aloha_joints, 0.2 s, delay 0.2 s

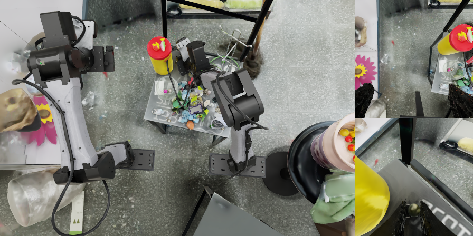R joints 25 118 57 18 -12 -4, 427 32 14, 55 49 -67, 60 -79 -8, 20. L joints 13 77 99 -84 5 10, 273 261 318, 46 2 -89, 3 -100 -1, 94. Camera -30 -17 982, 20 4 -98, 6 -100 -3
[0.227, 1.342, 1.724, -1.471, 0.089, 0.169, 1.00, 0.445, 2.063, 0.997, 0.312, -0.217, -0.078, 0.21]

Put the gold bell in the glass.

[0.227, 1.342, 1.724, -1.471, 0.089, 0.169, 1.00, 0.445, 2.063, 0.998, 0.310, -0.213, -0.078, 0.12]
